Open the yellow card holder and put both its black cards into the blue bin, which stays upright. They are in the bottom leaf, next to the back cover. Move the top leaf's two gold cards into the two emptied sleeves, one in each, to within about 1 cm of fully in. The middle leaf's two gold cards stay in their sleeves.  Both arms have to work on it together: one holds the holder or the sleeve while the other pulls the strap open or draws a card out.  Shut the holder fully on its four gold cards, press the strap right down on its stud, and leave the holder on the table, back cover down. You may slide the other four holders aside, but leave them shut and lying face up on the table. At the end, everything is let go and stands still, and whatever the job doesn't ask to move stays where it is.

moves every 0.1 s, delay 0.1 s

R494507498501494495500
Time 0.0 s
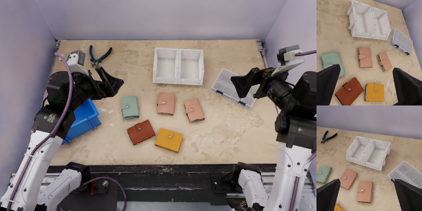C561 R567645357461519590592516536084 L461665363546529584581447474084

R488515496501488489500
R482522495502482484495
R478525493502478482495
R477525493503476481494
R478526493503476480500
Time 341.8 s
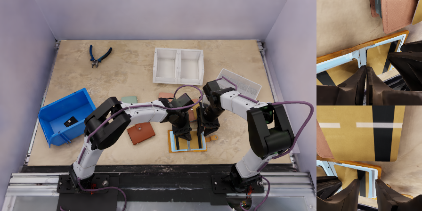C561 R547741344474597496597526503024 L535740340546589502589454503000

R498500501 L498504499
R498500501 L498504499
R498500501 L498504499
R498500501 L498504499
R498500501 L498504499
R498500501 L498504499
R498500501 L498504499
R498500501 L498504499
R498500501 L498504499
R498499501 L498504499
R498499501 L498504499
R498499501 L498504499
R498499501 L498504499
R500494501 L498504499
R500493501 L498504499
R500492501 L498504499
R500492501 L498504499
R499492500 L498504499
R498492499 L498504499
R497492499501498501500 L498504499
R496491498501497501500 L498504499
R495491497501497501500 L498504499
R495491497501496501500 L498504499
R495491497500497501500 L498504499
R496491497500497501500 L498504499
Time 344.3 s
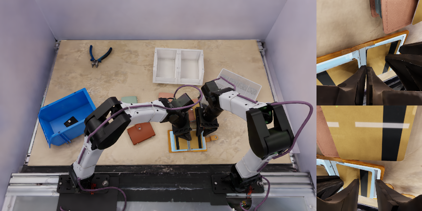C561 R546741344475597495597525505024 L535740340546589502589454503000

R496491497500497501500 L498504499
R495492497500497502500 L498504499
R495492496500497502500 L498504499
R494492496500497503500 L498504499
R494492496500497503500 L498504499
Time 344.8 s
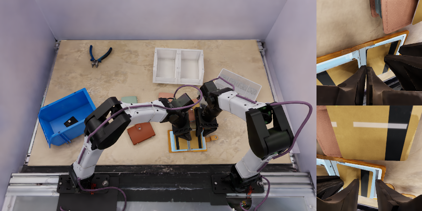C561 R546741344476597496597524507025 L535740340546589502589454503000

R494491496500498503500 L498504499
R494491496500498503500 L498504499
R494491496499498503500 L498504499
R495490496499498503500 L498504499
R495490496499498504500 L498504499
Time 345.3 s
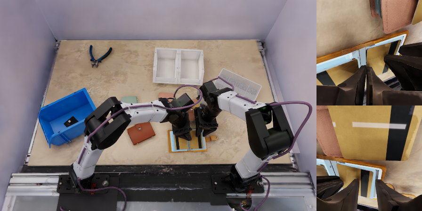C561 R546741344477597496597523507025 L535740340546589502589454503000

R500500500500500500500 L498504499
R500500500 L498504499
L498504499
L498504499
L498504499
L498504499
L498504499
L498504499
L498504499
L498504499
L498504499
L498504499
R499500499 L498504499
R498500499 L498504499
R498500499 L498504500
R498500499 L498504499
R497498499499500503500 L498504499
R497496499499501505500 L498504499
R497494499499501507500 L498504499
R496492499499500509500 L498504499
R495489499499500512500 L498504499
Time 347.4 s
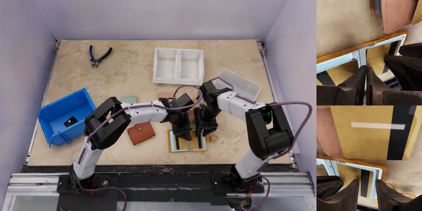C561 R546741344477597496597523508025 L535740340546589502589454503000

R495488498498500515500 L498504499
R494487498498499516500 L498504499
R494486498499499517500 L498504499
R494488498499498514500 L498504499
R494490498500498511500 L498504499
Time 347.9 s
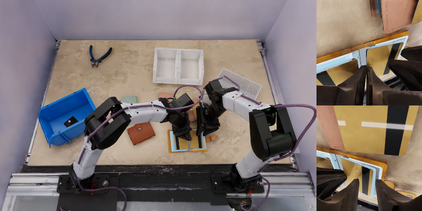C561 R546738344466594495594534506025 L535740340546589502589454503000

R494493498500498508500 L498504500
R495494499500499506500 L498504499
R495494499500499506500 L498504499
R495495499500500506500 L498504499
R495495499499500505500 L498504499
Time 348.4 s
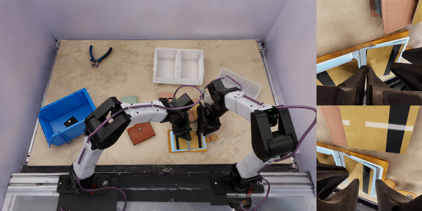C561 R546737343463593495593537507025 L535740340546589502589454503000

R495496499499500504500 L498504500
R496498500499500503500 L498504499
R496498500 L498504499
R497498500 L498504500
R497498500 L498504499
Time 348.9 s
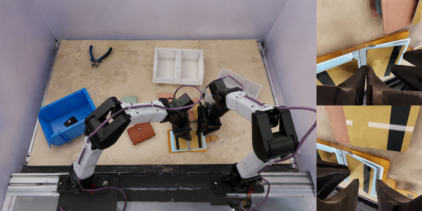C561 R545737343461592495592540507025 L535740340546589502589454503000

R497499500 L498504499
R497499500 L498504499
R497499500 L498504499
R497497500499500506500 L498504499
R496495500499500510500 L498504499
R496493500499500514500 L498504499
R496493500500499516500 L498504499
R495493499500499517500 L498504499
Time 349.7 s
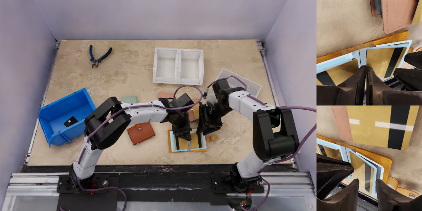C561 R545735344453588494588548505026 L535740340546589502589454503000

R495493499500498518500 L498504500
R494493499501498518500 L498504500
R493493499500498518500 L498504500
R497497499500498515500 L498504499
R502501499500499511500 L498504500
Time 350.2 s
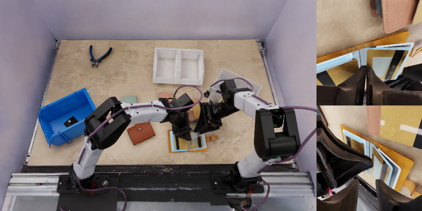C561 R541728343431572494572570505025 L535740340546589502589454503000

R505507499500499505500 L498504499
R506511498 L498504499
R508514498500499496500 L498504500
R510516499499499494500 L498504500
R511517499499499493500 L498504499
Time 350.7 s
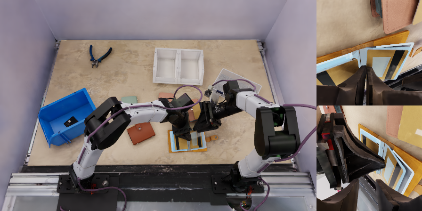C561 R539725343421562494561579505025 L535740340546589502589454503000

R511517499499500492500 L498504500
R511515499500500492500 L498504499
R510512499500500492500 L498504499
R508510501501500493500 L498504499
R506507501501500495500 L498504499
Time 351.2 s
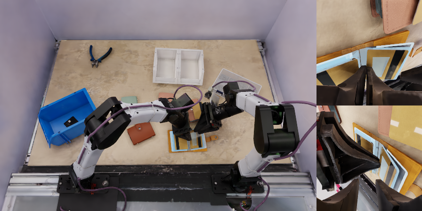C561 R540728343423563493563577505025 L535740340546589502589454503000

R504505501500500496500 L498504500
R502503500 L498504500
L498504500
L498504500
R499498500 L498504499
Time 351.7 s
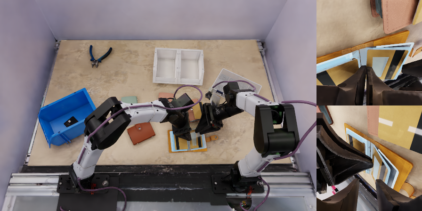C561 R542730343426567493567574505025 L535740340546589502589454503000

R499498500 L498504499
R499498500 L498504499
R499498500 L498504500
R499498500 L498504500
R499498500 L498504500
R499498500 L498504499
R499499501 L498504499
R499499501 L498504499
R499499501 L498504500
R499499501 L498504500
R504499501 L498504500
R509499501 L498504500
R510499501 L498504499
R511499501 L498504499
R509498501 L498504500
R510498501 L498504499
